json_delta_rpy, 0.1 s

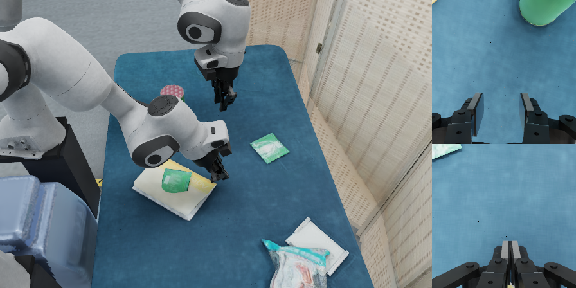R 576 10 72, 43 2 -90, 5 -100 0, 1. L 588 218 158, -11 -4 -99, -32 95 -1, 33. Camera 506 -583 932, 5 63 -77, 100 -9 0

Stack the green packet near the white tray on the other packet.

{"right": {"position": {"x": 13.9, "y": 2.3, "z": -0.8}, "rotation": {"roll": 0.0, "pitch": -0.1, "yaw": 1.5}, "grip": 0.01}, "left": {"position": {"x": 8.4, "y": -0.6, "z": -8.2}, "rotation": {"roll": -0.3, "pitch": 0.7, "yaw": 0.9}, "grip": 0.28}}
